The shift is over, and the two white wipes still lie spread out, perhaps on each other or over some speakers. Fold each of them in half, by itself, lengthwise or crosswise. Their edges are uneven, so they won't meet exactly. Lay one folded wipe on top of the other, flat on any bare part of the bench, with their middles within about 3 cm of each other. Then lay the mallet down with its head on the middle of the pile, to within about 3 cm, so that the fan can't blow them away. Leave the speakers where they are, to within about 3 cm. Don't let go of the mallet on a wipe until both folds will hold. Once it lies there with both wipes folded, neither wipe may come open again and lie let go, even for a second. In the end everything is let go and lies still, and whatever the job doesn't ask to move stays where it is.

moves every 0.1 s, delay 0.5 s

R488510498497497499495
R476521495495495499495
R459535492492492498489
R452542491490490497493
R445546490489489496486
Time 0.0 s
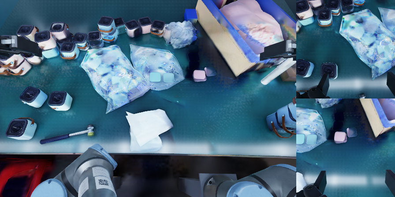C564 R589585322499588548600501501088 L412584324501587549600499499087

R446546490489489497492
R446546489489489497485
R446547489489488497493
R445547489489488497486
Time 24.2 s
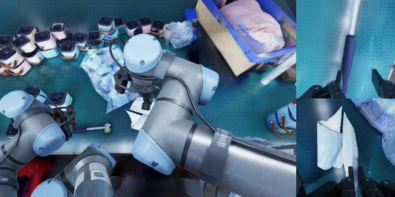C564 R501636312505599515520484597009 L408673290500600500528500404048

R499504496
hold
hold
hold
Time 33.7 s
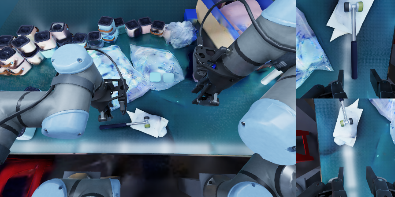C564 R538614304475597500509502600036 L461642302504600500510500401043

hold
hold
hold
hold
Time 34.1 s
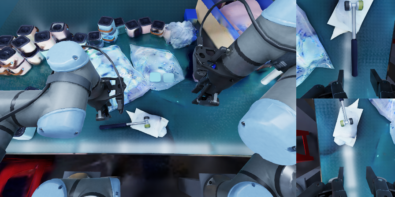C564 R538614304475597500509502600036 L460641302504600500510500401043

hold
hold
hold
hold
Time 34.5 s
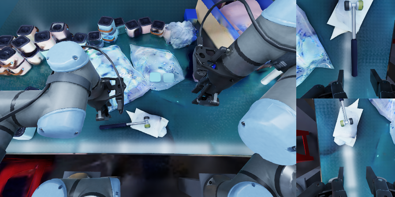C564 R538614304475597500509502600036 L460641302504600500510500401043

done
